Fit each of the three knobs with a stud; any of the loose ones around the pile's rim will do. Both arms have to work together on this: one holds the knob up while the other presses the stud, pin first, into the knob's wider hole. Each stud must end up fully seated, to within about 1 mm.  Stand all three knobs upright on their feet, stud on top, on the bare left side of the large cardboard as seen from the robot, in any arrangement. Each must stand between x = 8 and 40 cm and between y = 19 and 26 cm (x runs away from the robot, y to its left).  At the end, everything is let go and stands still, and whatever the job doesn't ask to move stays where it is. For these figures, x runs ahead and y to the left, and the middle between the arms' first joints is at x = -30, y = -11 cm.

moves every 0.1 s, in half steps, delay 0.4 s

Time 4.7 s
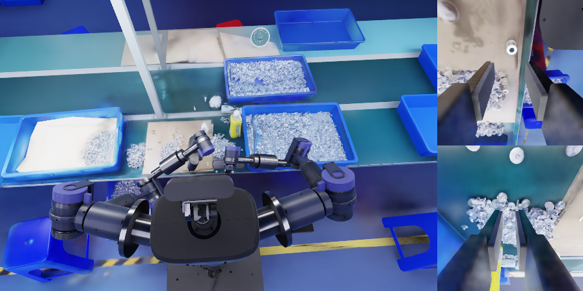C561 R507814393499587549400500498012e589770371 L454809386474596499505500400029e411771343

R499504493 L500504500
R498506487 L501506498
R494512472e493532458 L505512496
R491516457e488544442 L506516497e481494519
R493516461 L505514498e477492526
R495510475 L501506503
R498504490 L500502500
Re502512483
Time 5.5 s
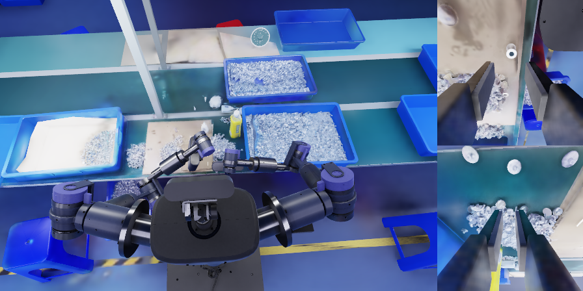C561 R506817388500587549400500499012e588773367 L455811385474597498505500400029e410771343

Re501510485
hold
hold
hold
hold
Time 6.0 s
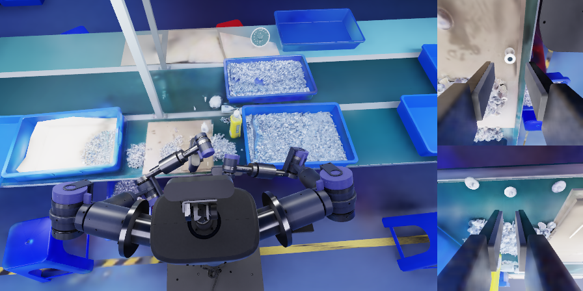C561 R506818385499587550400500499012e587777362 L455812385474597499505500400029e408770346

hold
R500506500
R498512499
R497516501
R499520502e507522465
R500520500e506526458
R500522496
R499516497
R500510500
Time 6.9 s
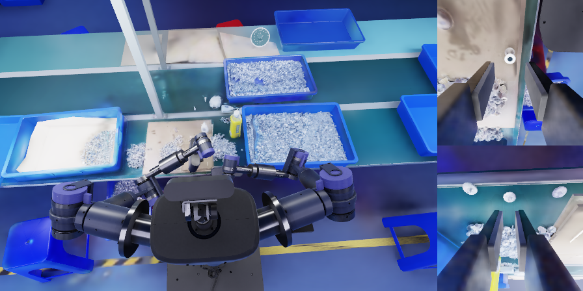C561 R506820385499587550400500498012e588778359 L455812385474596499505500400029e408770346

R500506500e502514474
R500506500e502516470
R499506497
R500504500
hold
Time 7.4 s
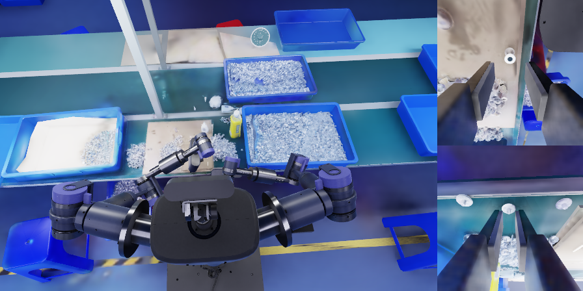C561 R506824385500587550400500498012e588781354 L455812385474596499505500400029e408770346

Re503504490
Re501506489
hold
hold
hold
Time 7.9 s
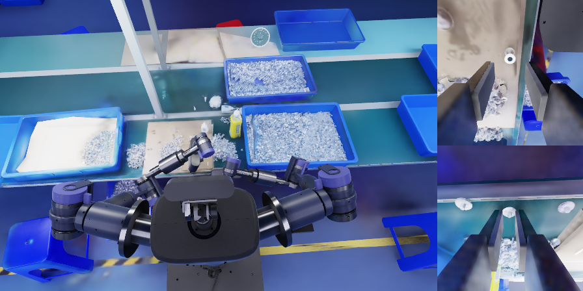C561 R506825385499587549400500498012e588783351 L455812385474596499505500400029e408770346

R500496500 L500506500
R500492500 L500512500
R500494500 L502522501
R499498502 L502532501e479498514
R499502502e501508485 L502528501e476494519
R499504502e501510480 L499522502
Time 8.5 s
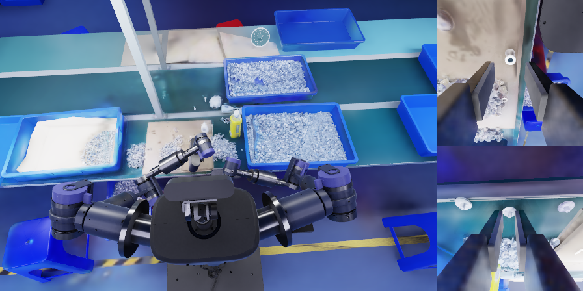C561 R505825385499587549400500499012e588783350 L455813385474597499505500400029e407770346

R500506500 L499512502
R500506500 L500506500
R500504500500500500495 L500502500500500500495e491494513
R500500500502500501495 L500500500500500500495e491494513
R500500500502498501495 L498500504500500500493
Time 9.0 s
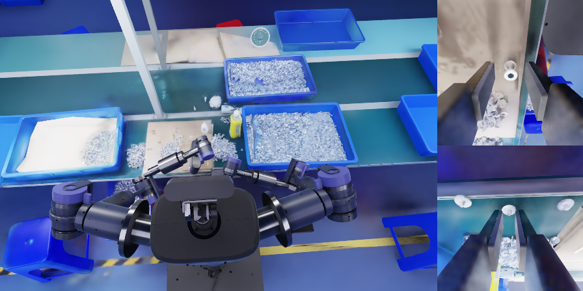C561 R505825385499587549400500498012e588784348 L456819386474597499505500400029e404770348

L500500500500500500493
L500500500500500500493
L500500500500500500493
L500500500500500500493
R500500500500500500507 L500500500500500500494
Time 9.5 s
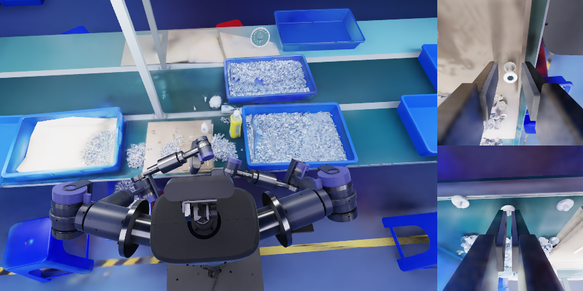C561 R505825385499586550400500498004e588784348 L456820386474596499505500400020e403770349

L500500500500500500494
L500500500500500500495
L500500500500500500495
L500500500500500500507
hold
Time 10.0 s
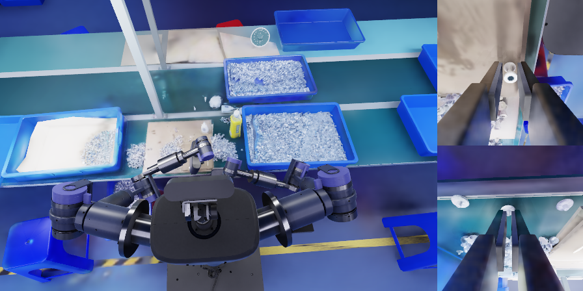C561 R505825385499586550400500498005e588784348 L456820386474596499505500400014e403770349

hold
hold
hold
R498494499496504503500 L500490500500500496500
R498486499493506505500 L502478501501500489500
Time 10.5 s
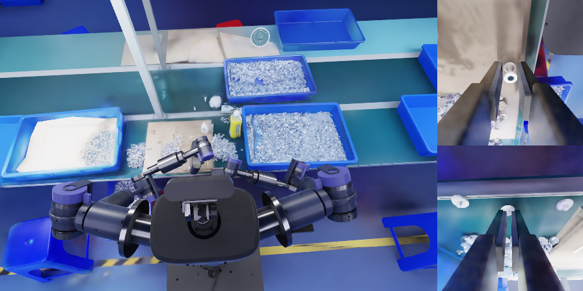C561 R505825385499586550400500498005e588784348 L456820385474596499505500400014e401770349

R498466499484516514500 L506464514502500470500
R500450500476524524500 L509454527502500454500e427514507
R497442505473526526500 L510472546502498445500e409520498
R497442510472526528500 L512492560505498439500
R494442520472528528500 L510502564503498438500
R494444524470528527500 L512502563503500438500
R493444526470528527500 L512502563503498438500
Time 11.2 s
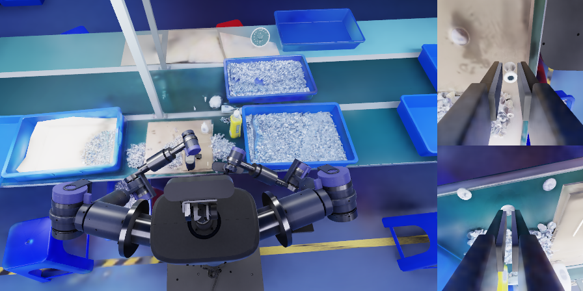C561 R505814385490594533403484517005e586784348 L459811393512599501504501400014e388774347

R492444528471528525500 L512502563503498438500
R492446528473528526500 L511510557502498440500
R492446528473526526500 L508520549500498444500e494522456
R495458522478520520500 L507532531500498457500e508518463
R495468518485516515500 L502534517501498469500
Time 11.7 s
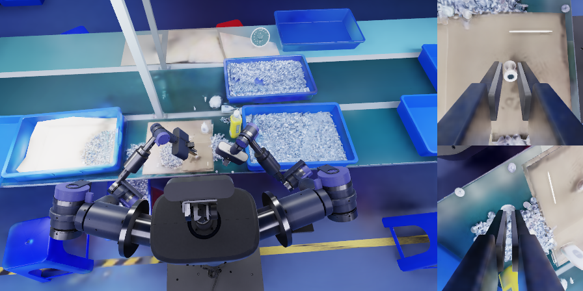C561 R503801391474596513415471544005e581782349 L463811408560580503504501400014e373780339

R497480510491510509500 L502526505499500484500
R500492504495504504500 L501514503499498493500
L500506500
hold
hold
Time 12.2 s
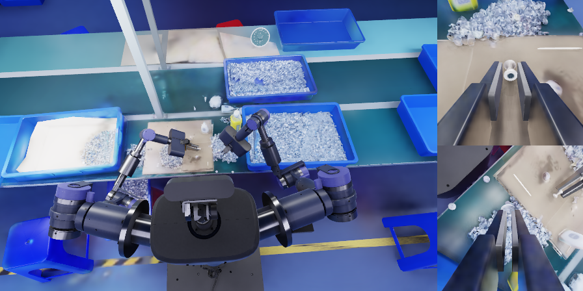C561 R502790396460591503430467563005e576780350 L464819415584555504505500400014e371785331

hold
L500500500500500500514
L500500500500500500505
hold
hold
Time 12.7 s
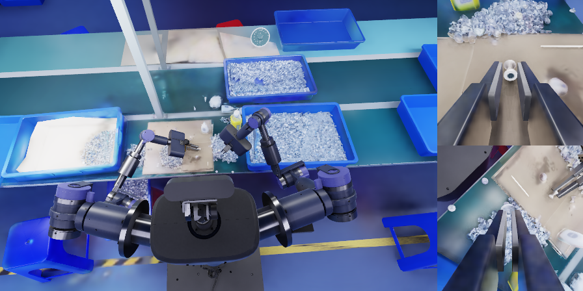C561 R502790396459591502430467563005e576780351 L465819416585553505505501400014e371785330

hold
hold
hold
R495496502496504503500 L500484500
R490494502493506505500 L500468500
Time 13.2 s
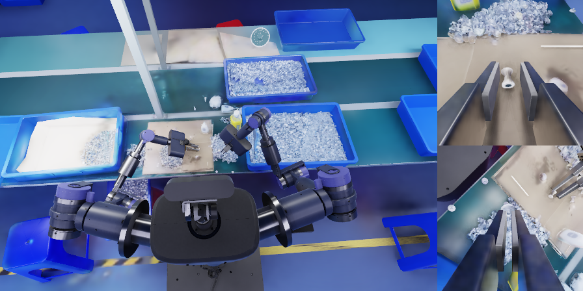C561 R502790396459591502430467563005e575780350 L465819416585553505505501400020e370785330

R475488505485514515500 L497432496490496497500
R462482507477522522500 L493404492480492494500
R458478507474524525500 L485410481455484488500
R456476506474524525500 L477430470432474483500
R456478506474526525500 L472440467422470480500e522512475
R455478508473526526500 L472444463419468478500e527518465
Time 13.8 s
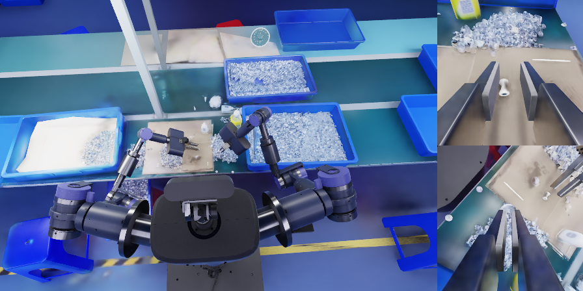C561 R497787397450587497441468574005e572780349 L464806414586552503508492401020e371785330

R455478508473524526500 L473444461420468476500
R456478506474524525500 L470444462418468475500
R451480504474524525500 L474446464420470476500
R447482502474524525500e488506471 L477446466422470477500
R445486501475522523500e497508471 L511456474441480470500e546514443
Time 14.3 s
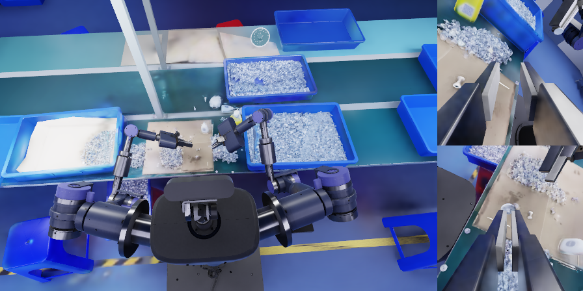C561 R486781400430571492467478592005e563780342 L457789406594534497525426437020e374787325

R446488499478520520500 L544468485463488463500e561510448
R462494498485514512500 L549480492479494471500
R477496497492508507500e511508492 L538492497493498483500
R489498499496504503500e520508501 L518496500500500491500
L504498500e490500497
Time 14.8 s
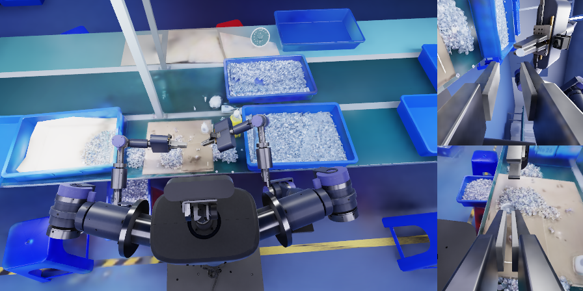C561 R472777401415553494491496599005e558781335 L457776399600508504508400496020e380791313

Le486502497
hold
hold
hold
R500500500500500500509 L504500500
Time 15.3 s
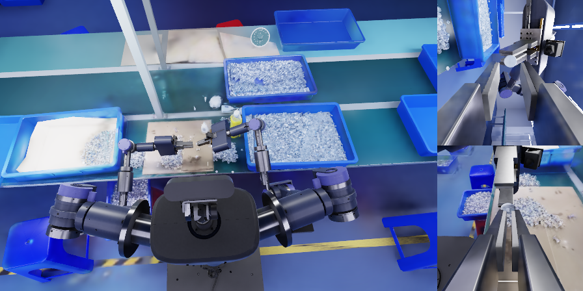C561 R469776400413550495494500600005e558781333 L462774399600500505500400499020e385791310

L506500501
L514500503
Re529508513 L521500504e481500501
Re535510516 L516502504e474500502
R504502502 L510502503
L506502501
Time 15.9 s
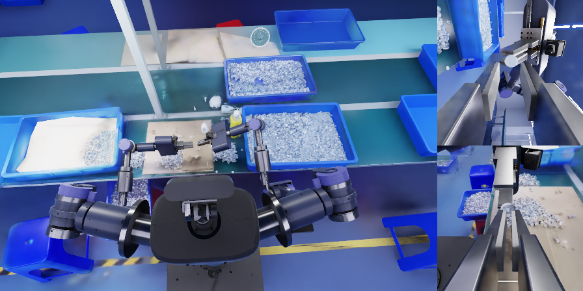C561 R469776400413550495494500600005e559782333 L463775399600500505500400499020e384791310

L504500500
Re524506510 Le480500499
Re520504508 Le480500499
hold
hold
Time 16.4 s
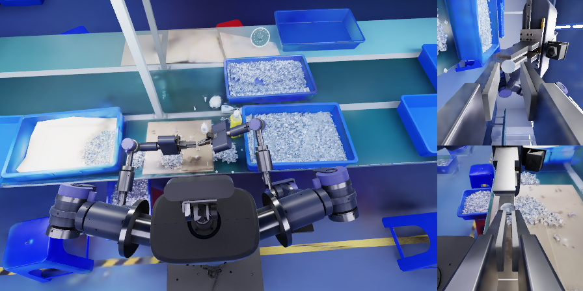C561 R469776400414550495494500600005e562783334 L466775399600500505500400499019e382791310

hold
hold
hold
hold
hold
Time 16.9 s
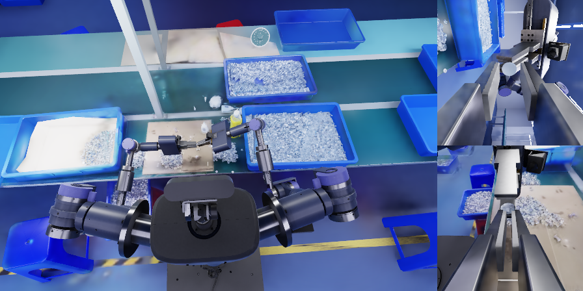C561 R469776400413550495494500600005e564783335 L467775399600500504500400499019e380791311

L500500500497500501495
L500500500499500502495
L500500500500500500491
L500500500500500500495
L500500500500500500493
L500500500500500500495
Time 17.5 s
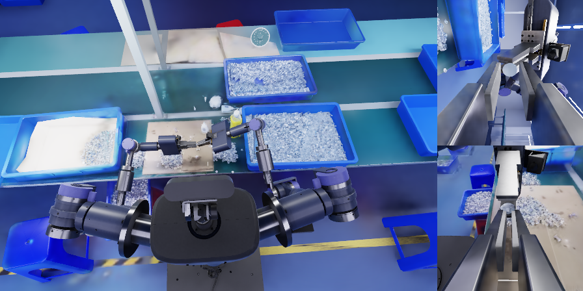C561 R469776400413550495494500600005e564783335 L466775399600500505500400499017e380791311

L500500500500500500493
L500500500500500500505
hold
hold
hold
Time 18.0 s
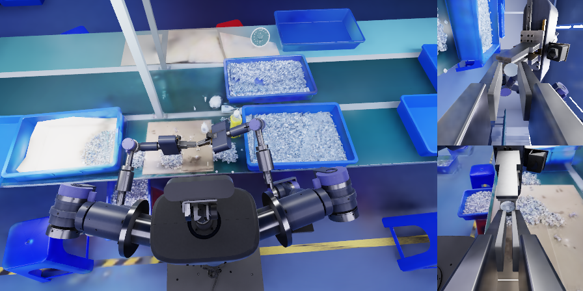C561 R469776400414550495494501600005e564783335 L466775399600500505500400499014e380791311

hold
hold
R500500500500500500514
R500500500500500500510
hold
hold
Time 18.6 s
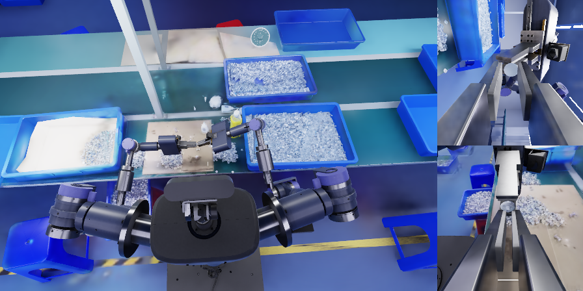C561 R469776400414550495494501600005e564783335 L466775399600500505500400499014e380791311

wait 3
R512502504 L496502503
R522504505 L491504504
R539518516500500491500 L479510510
R551532527502500483500 L469516516
R523560542502500465500 L466516518e468498513
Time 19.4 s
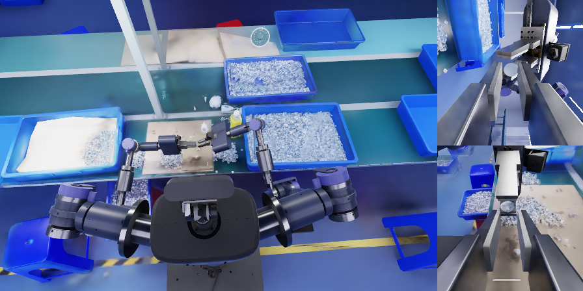C561 R470776400413550495494500600016e565783337 L466775399600500505500400499014e379791311

R489582551502500449500 L464516517e468498513
R471590552504500444513 L463518519
R464592551505500442513 L465516520
R464592535504498444500 L463516519
R466590523504498448500 L464516517
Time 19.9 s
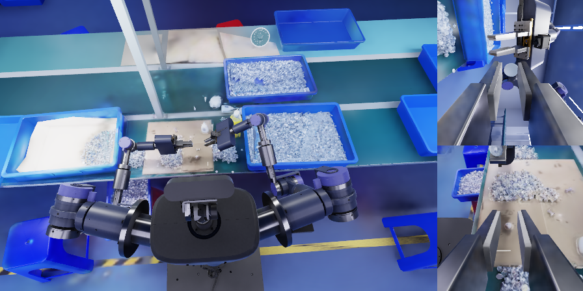C561 R476789408428570495494501600016e566779345 L459779403600500505500400499014e375791313

R477562509502500465500 L476510512
R486532502503500481500 L487506507
R491514500502500492500e495488513 L495502502
R499506502e505496512
hold
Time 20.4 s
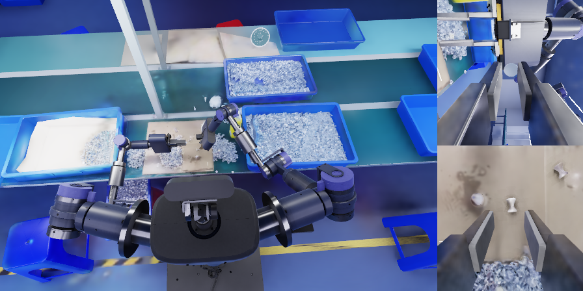C561 R468813415467594497494501600029e554767360 L450783407600500505500400499014e370790317

hold
hold
R500504500500496500500
R499510502499492502500
R500524504500488500500
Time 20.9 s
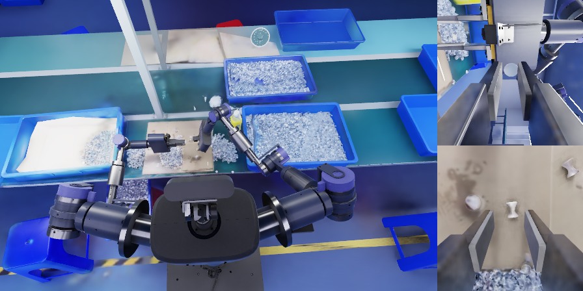C561 R467814415471596498494500600029e552764362 L450783407600500504500400499014e369789317

R499536506500484500500
R500530504500488500500
R501522503
R500514500
R500506500
R500502500500498500495
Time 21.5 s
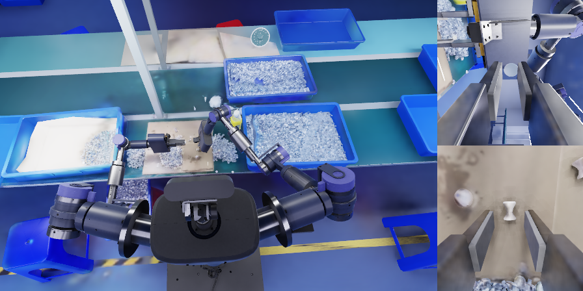C561 R467821417471595495484501599029e552764362 L450783407600500504500400499014e369789317

R500502500500498500495e505498507
R500500500500500500491
R500500500500500500491
R500500500500500500491
R502500501500500500492
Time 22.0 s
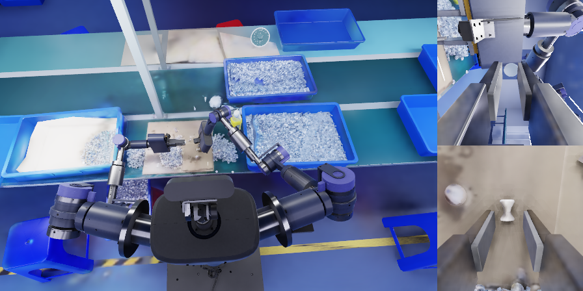C561 R467822417471595494482500598026e552764363 L450783407600500504500400499014e369789317

R500500500500500500493
R498500499500500500494
R500500500500500500495
R500500500500500500495
R500500500500500500495
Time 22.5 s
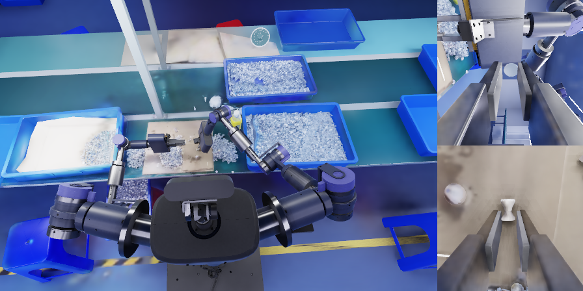C561 R467822417471595495483500598014e553764363 L450783407600500504500400499014e369789317

R500500500500500500506
hold
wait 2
R500488500 L504500502
R500476500 L506500501
R504438497 L515500501
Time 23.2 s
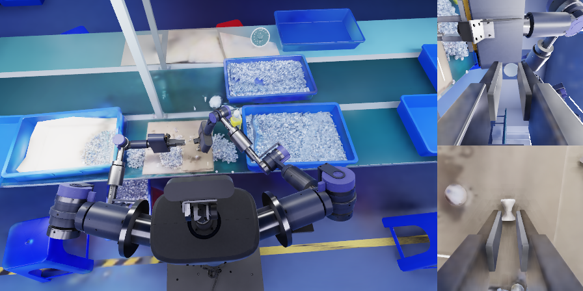C561 R467822417471595495483500598014e553763364 L450783407600500504500400499014e370790317

R505406494500504500500 L524500501
R509392487500508500500 L529498501
R513394480500510500500 L526500502
R516394477500510500500 L526500502
R517400475500512500500 L526500502
R512428481502508501500 L520500501
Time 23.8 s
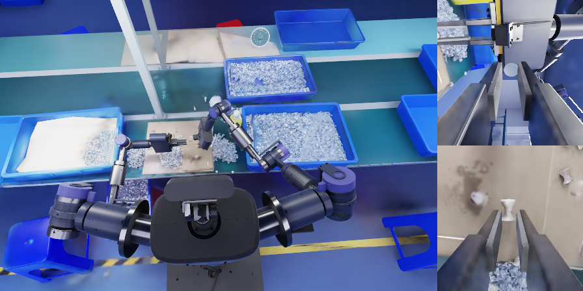C561 R468805415471595495486501599014e552761366 L454783408600500505500400499014e372790318

R506460489 L511500501
R502482496 L504500500
R500494500
hold
hold
